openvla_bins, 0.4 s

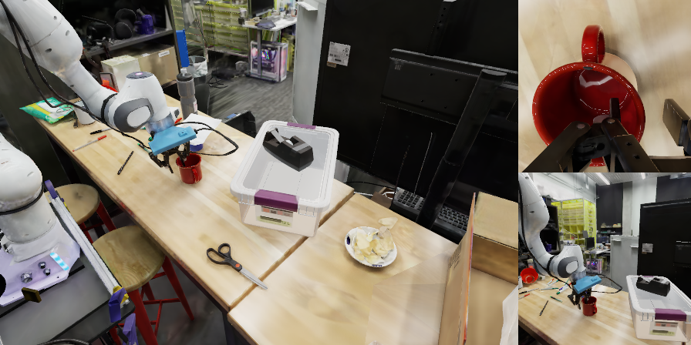R -285 -18 1052, 13 74 66, -85 42 -30, 43. Camera 699, 0 -79 -62

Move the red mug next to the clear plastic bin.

128 128 128 128 128 128 123
